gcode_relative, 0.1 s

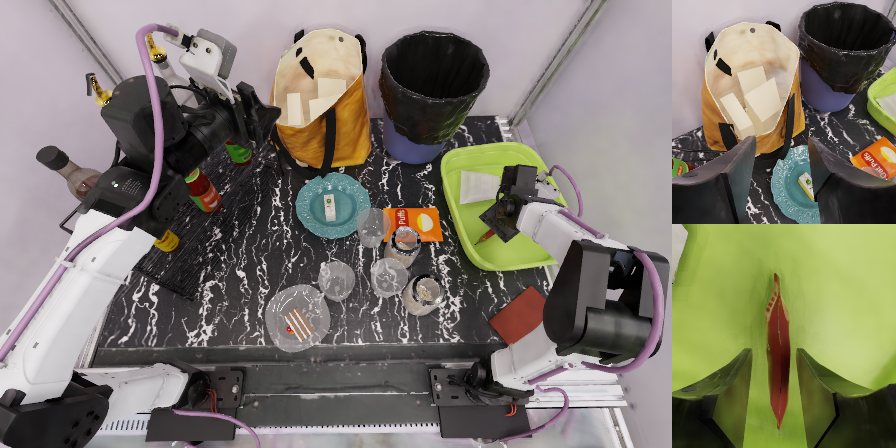R 369 -422 36, 34 -44 -83, -82 -58 -2, 35. L 427 109 406, 85 -52 -10, -52 -85 1, 45. Camera 28 -13 780, 43 1 -90, -1 -100 -2

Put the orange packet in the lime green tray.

T1 G91 G1 X-0.1 Y0.2 Z2.1 A0.0 B0.0 C0.0 S35.9
T2 G91 G1 X0.0 Y0.0 Z0.0 A0.0 B0.0 C0.0 S45.1
